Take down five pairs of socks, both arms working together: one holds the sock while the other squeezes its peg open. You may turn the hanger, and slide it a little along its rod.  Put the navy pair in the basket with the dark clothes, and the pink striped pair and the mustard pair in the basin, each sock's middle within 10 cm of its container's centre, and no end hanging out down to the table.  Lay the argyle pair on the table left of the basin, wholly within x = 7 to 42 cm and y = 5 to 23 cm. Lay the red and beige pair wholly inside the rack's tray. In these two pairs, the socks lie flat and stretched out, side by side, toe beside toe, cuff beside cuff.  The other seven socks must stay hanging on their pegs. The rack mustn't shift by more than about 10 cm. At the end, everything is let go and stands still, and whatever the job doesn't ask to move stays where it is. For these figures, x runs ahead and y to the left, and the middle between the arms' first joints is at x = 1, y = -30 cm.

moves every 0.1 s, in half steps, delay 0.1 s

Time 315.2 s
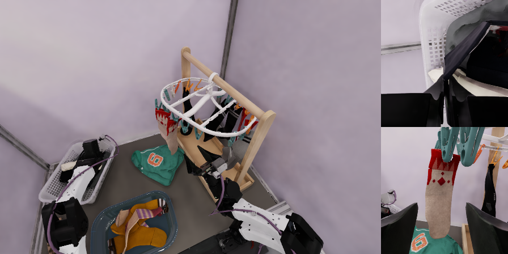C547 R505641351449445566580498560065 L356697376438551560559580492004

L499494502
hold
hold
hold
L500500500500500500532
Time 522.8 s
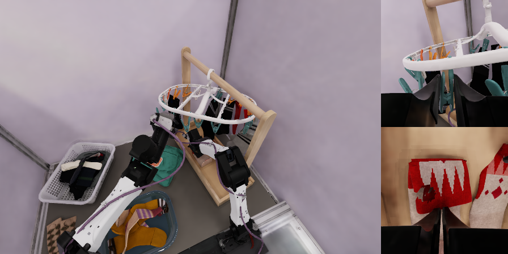C547 R518723401497586552580470553000 L486611373533467588594519472017

R502504496
R502504496
R502504494
R502500496
R502500496
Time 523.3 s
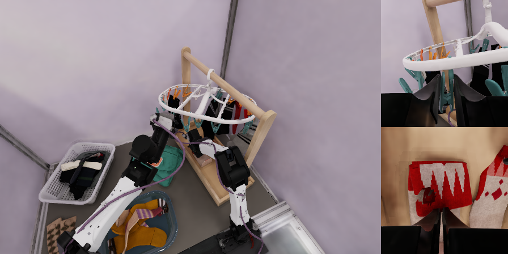C547 R518723401497586552579470553000 L486611373533467588594519472017

R502500496
R502500496
R502500496
R502500496
R502500496
R502500496
R502500496
R502500496
R502500496
R502500496
R499496502508500512500
R498492506515500526500
R493490512522500535500
R490488520528500542500
R483488525532500544500
R478486532535502547500
R474482537530502543500
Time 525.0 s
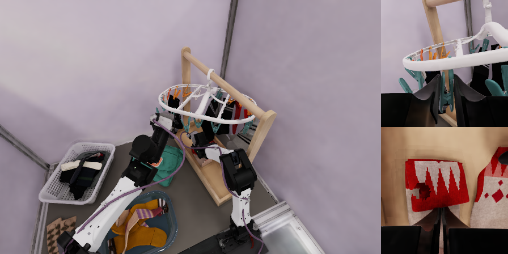C547 R519723403482576563584479549000 L486611373533467588594519472017

R470480535526502537500
R472478530520502530500
R472474532521502528500
R472470536520504530500
R480472533518504525500
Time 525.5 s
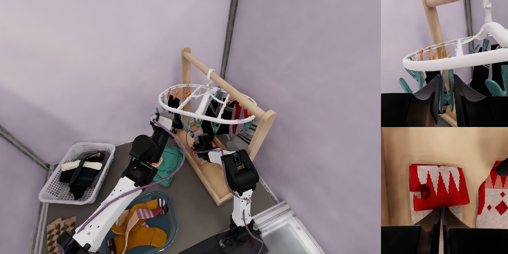C547 R516721406472566569588488547000 L486611373533467588594519472017

R485478526514504519500
R489484517511502511500
R490488513510502508500
R493490512508502508500
R493492512508502508500
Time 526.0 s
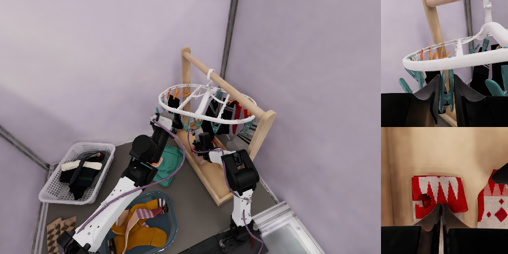C547 R515719408469562572589492545000 L486611373533467588594519472017

R494492510507500505500
R494494508505500504500
R498496506
hold
hold
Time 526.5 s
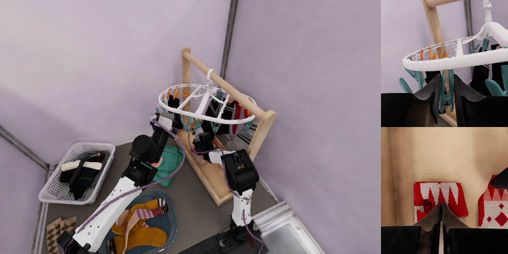C547 R514718410468559574589493545000 L486611373533467588594519472017

hold
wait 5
R498490499493514495514
R496478498489528491511
R493464501484540487521
R492446510484548482511
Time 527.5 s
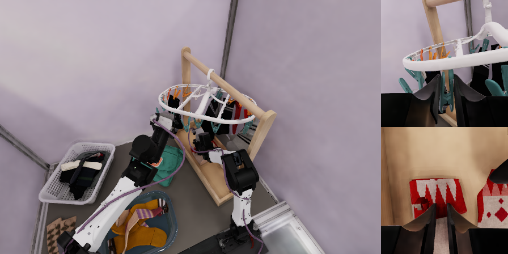C547 R515718409475564573592493538014 L486611373533467588594519472017

R492448508484544480517
R505464498481540477510
R516486487482516471510
R518498484485494468505
R513498484488474467507
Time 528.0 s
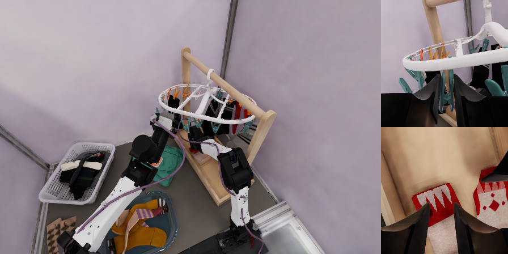C547 R513712411492571570596487524033 L486611373533467588594519472017

R508490492492460466505
R500484500494452467507
R494482504495446470500
R490482504495444470507
R492484503495444470500
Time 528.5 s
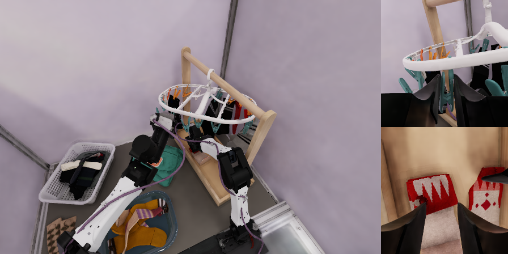C547 R513713409488577563584474548042 L486611373533467588594519472017

R496484505495444470507
R498484506494444472500
R500482506494444472507
R498482504494444472500
R497484501494444472507
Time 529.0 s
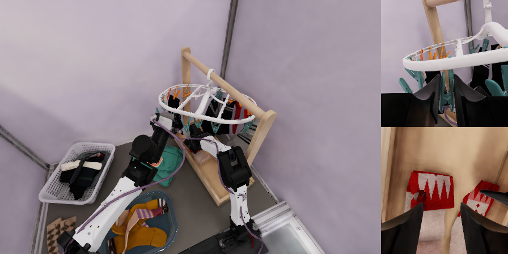C547 R512714409482582555561466571052 L486611373533467588594519472017

R496486500494442472500
R497486501494442472507
R499486502494442472500
R500486500493444471507
R498486499493444471500
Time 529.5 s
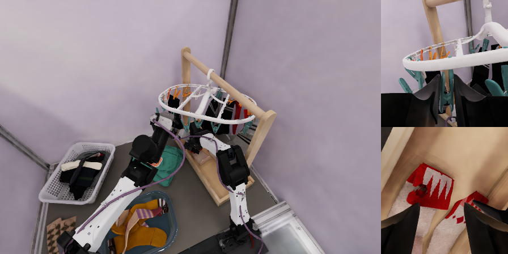C547 R512714409479587545531462587061 L486611373533467588594519472017

R499486497492444473507
R499488493492442473500
R499488493490442472506
R500488494490442472500
R500490494490442472507
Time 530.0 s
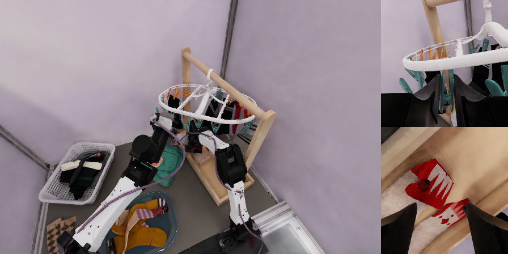C547 R511714410480591535497464593069 L486611373533467588594519472017

R500490489490442472505
R500490489490442472507
R500490489490442472500
R498496488491448475505
R499502487491456479500
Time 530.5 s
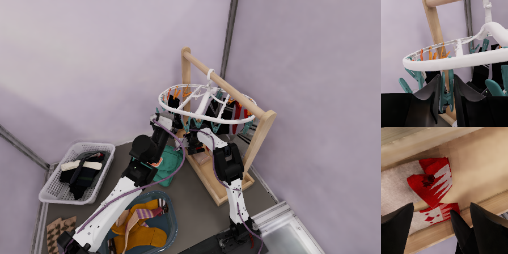C547 R512715410484595526465470589078 L486611373533467588594519472017

R499506487494468484500
R500506489496480490500
R499506491497486492500
R499510491496490494500
R500514489496492494500
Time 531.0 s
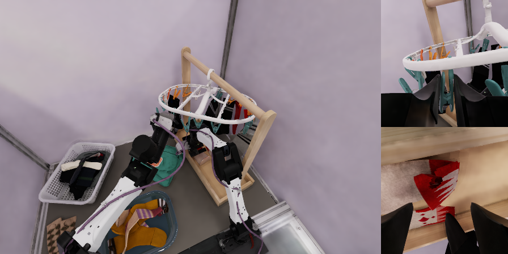C547 R512717409486596523454473585079 L486611373533467588594519472017

R498514488496494494500
R499512487496494494500
R499508487496494494500
R501506487496494494500
R501506487496494494500
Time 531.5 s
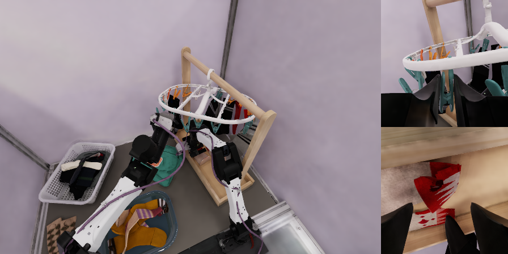C547 R512718409486596523454473585079 L486611373533467588594519472017

R501504487496494494500
R503504488495496496500
R504504491
R504504491
R503502493
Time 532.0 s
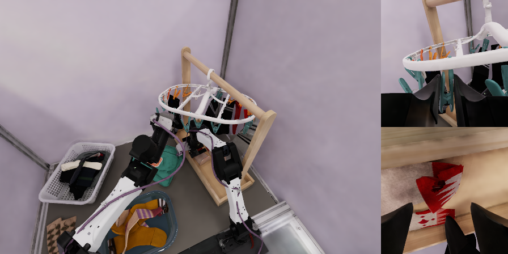C547 R512718408487597521452475584079 L486611373533467588594519472017

R502502496
hold
hold
hold
R498496504
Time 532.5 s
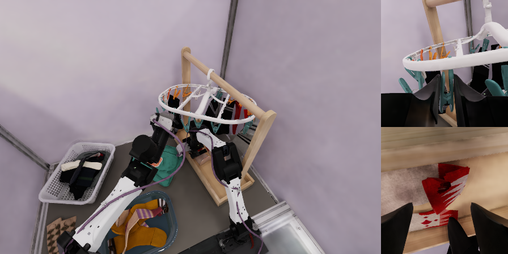C547 R512719407487597520452477584079 L486611373533467588594519472017

R498496504
R498494504
R498496504
R498496504
R498496504
R498496504
R498496504
R498496504
R498496504
R498496504
R498500506
R494504508
R494508510
R493510512
R494510510
R493508512
R493504512
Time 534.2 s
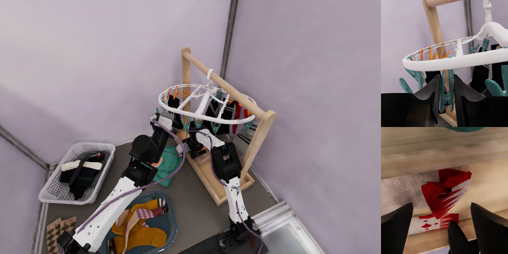C547 R512721408488598519451478585079 L486611373533467588594519472017

R494504510
R494502510
R494504508
R495506507
R495508507
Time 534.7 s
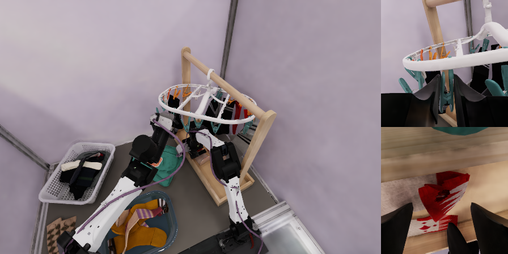C547 R512722409487597520452477584079 L486611373533467588594519472017

R496510505
R497514503
R497514503
R497516503
R497516501
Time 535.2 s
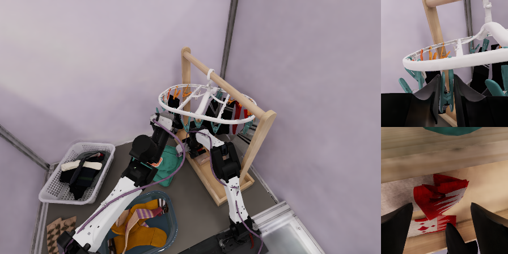C547 R512722409487597521452476584079 L486611373533467588594519472017

R498516499
R498516499
R498516499
R498516499
R500500500
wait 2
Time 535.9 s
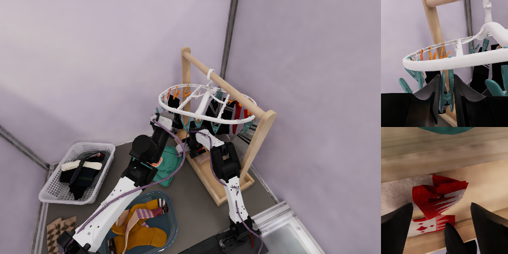C547 R512722410487597521452475584079 L486611373533467588594519472017

hold
R500498500500500500500
R498494499
R497494503502500501500
R495492507504500502500
R494492510506500502500
R492490514508500506500
R489488517510500506500
R488488519514500508500
R489486517514500508500
R490488513514500508500
R492486508510500506500
R494484504508500506500
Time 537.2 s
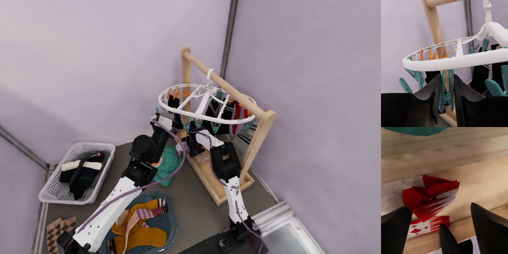C547 R510722413485595527453469582079 L486611373533467588594519472017

R496486500507500505500
R494486498505500504500
R495486496505498504500
R497486497505500504500
R497486497
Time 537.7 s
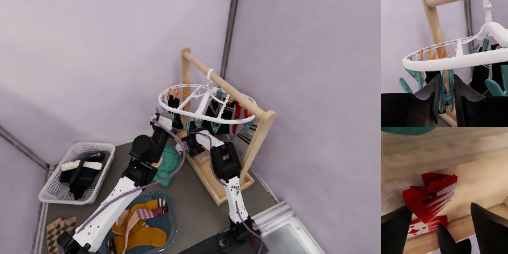C547 R510722414484594529453467582079 L486611373533467588594519472017

R497488497
R497488497
R497488497
R496488498
R496490498
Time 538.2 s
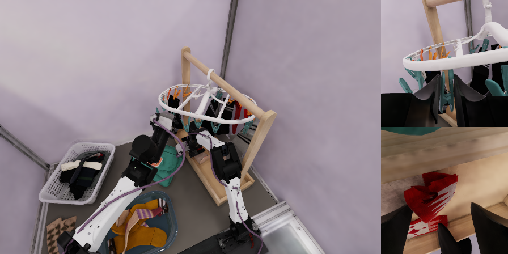C547 R510722413484594530453466582079 L486611373533467588594519472017

R496490498
R498492499
R500494500
hold
hold
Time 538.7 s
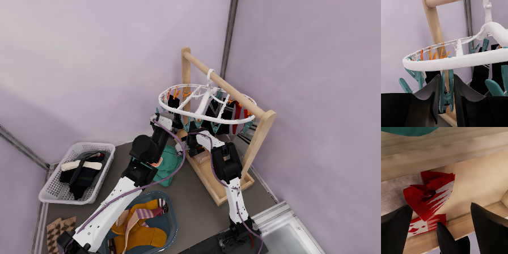C547 R510720413483594530453466581079 L486611373533467588594519472017

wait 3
R500498504
R500498504
R498498504
R498498504
R498498504
R497496507503500503500
R495494511507498505500
R495492513510498506500
R493490517514500508500
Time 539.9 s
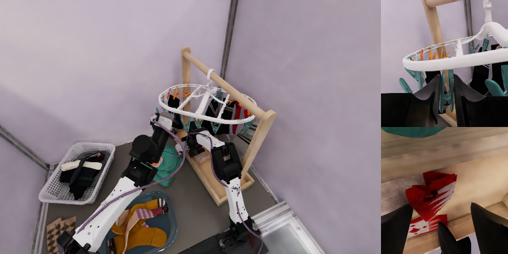C547 R509720413482594530453465581079 L486611373533467588594519472017

R496490516516500509500
R496494514514500508500
R498500510510500506500
R500504506507500505500
R503506503
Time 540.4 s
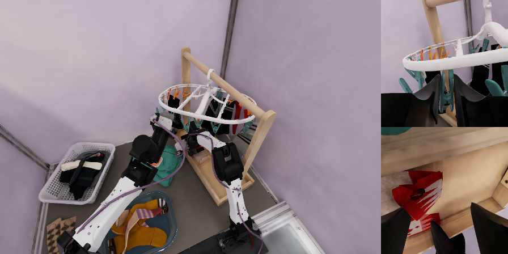C547 R508718416479591536455458579079 L486611373533467588594519472017

R504506500
R504506500
R504506500
R504504500
hold
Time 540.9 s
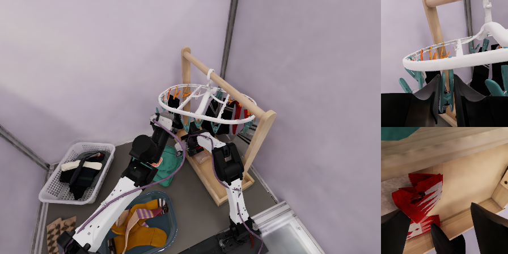C547 R508719415478590537455457578079 L486611373533467588594519472017

hold
hold
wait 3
R498500504503498499500
R495498507504498502500
R493496512506500502500
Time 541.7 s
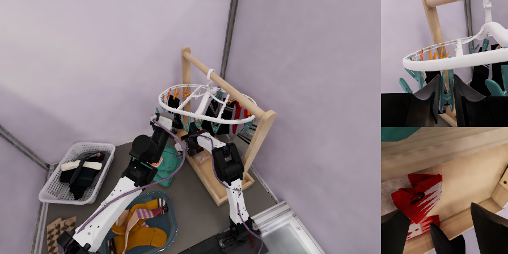C547 R507719416477590538455456578079 L486611373533467588594519472017

R492496514507500503500
R491496516509500504500
R490496518509500504500
R490496518509500504500
R490494520509500504500
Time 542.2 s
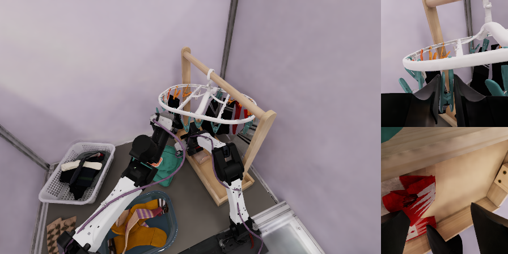C547 R506718418476587542456452576079 L486611373533467588594519472017

R494496515507500503500
R496500509
R498504506
R498504504
R498504504
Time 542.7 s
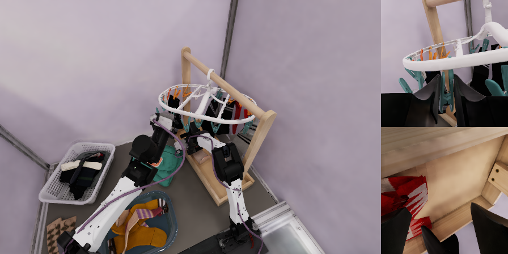C547 R506717419474586544457449574079 L486611373533467588594519472017

R498504504
R499504502
R499504502
R502504501
R500504500
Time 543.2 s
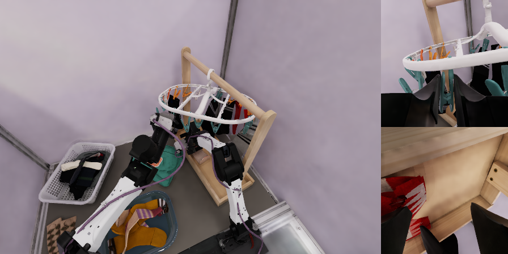C547 R505717420474585545457448574079 L486611373533467588594519472017

R500506500
R500504500
R502504501
R500504500
R500504500
R500504500
R500504500
R500504500
R500504500
R502504501
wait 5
R507480488493500495493
R512458477484500491493
R526444454479500489486
R536432439478500486491
R537454437481500488494
R541446426481500488491
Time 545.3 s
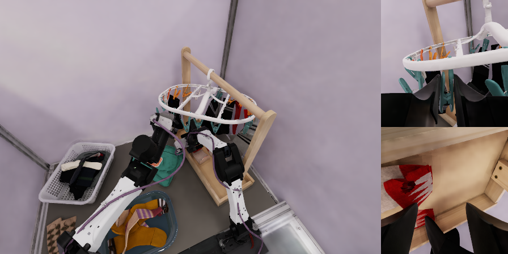C547 R508713414479591535454459579065 L486611373533467588594519472017

R545438423485500489491
R543444427487500490493
R550452417483500489493
R554462412482500486493
R550474421482500486495
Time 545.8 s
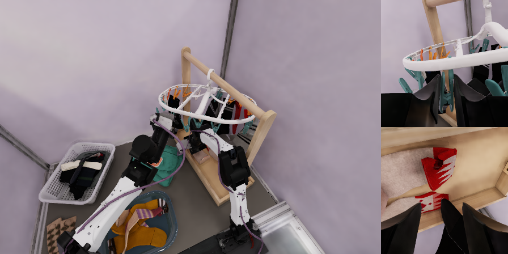C547 R513706405481594529453466581053 L486611373533467588594519472017

R551482424484500487500
R550486432488500488500
R549492434488500488500
R542488450491500490500
R536486461494500493495
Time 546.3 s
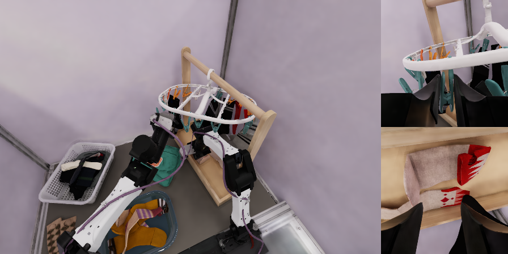C547 R518705393485597520451475584050 L486611373533467588594519472017

R534488464494500493495
R536490461494502493500
R532486464495502491500
R532486466495500491500
R529486467495500491500
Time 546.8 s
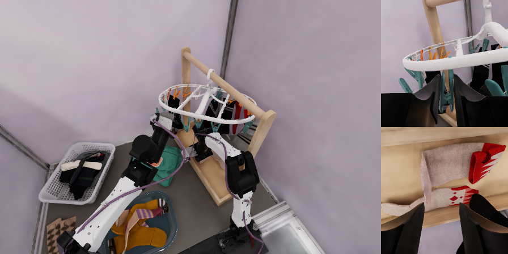C547 R521706389487598517451479584046 L486611373533467588594519472017

R530488465494500493500
R529488467494500493500
R527486472496502494500
R524486478498502495500
R524488480499502493500
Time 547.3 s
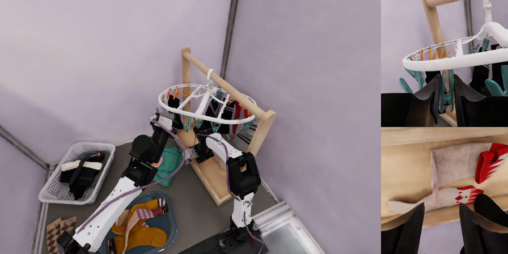C547 R522706387488598515450481585046 L486611373533467588594519472017

R523488481499502493500
R522486483
R520486482
R517488485
R514492488
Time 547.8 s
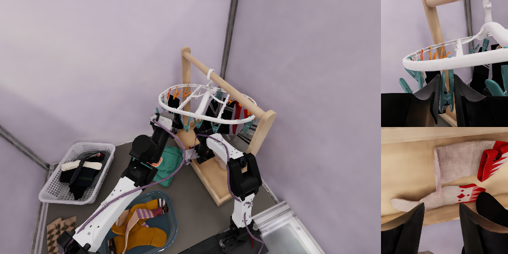C547 R524704385490598516450481585046 L486611373533467588594519472017

R509500495
R503504497
R500504500
hold
hold
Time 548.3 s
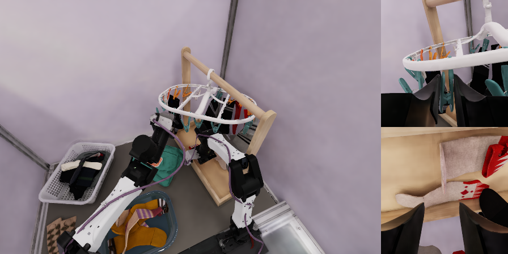C547 R525704384491598515451482585046 L486611373533467588594519472017

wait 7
R500520506499494502494
R497536512499490502494
R498552516500486500491
R497564518499484502494
R493566521501482503491
R493562523502480505494
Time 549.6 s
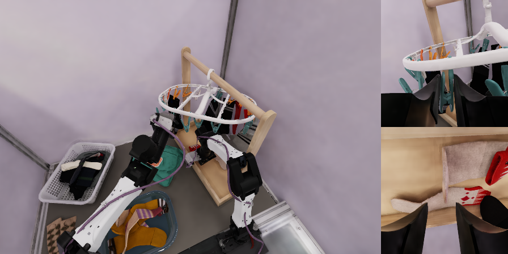C547 R526710385492599514446484583035 L486611373533467588594519472017

R490542520502484505466
R488526514501490507469
R487512510501494507481
R489510506500496506500
R490510504500496506500
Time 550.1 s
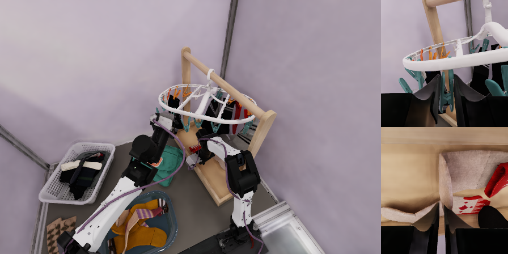C547 R526716387491599514441484579004 L486611373533467588594519472017

R490510504500498506500
R492510503
R496510500
R497508497
R500508496
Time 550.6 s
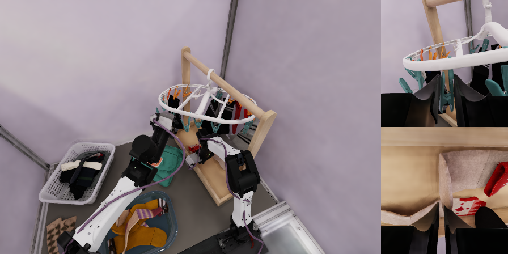C547 R525716388488598515441481578004 L486611373533467588594519472017

R500484494507502505497
R500458494515504511497
R500434494524506516497
R499410497530506521497
R496388514540506528497
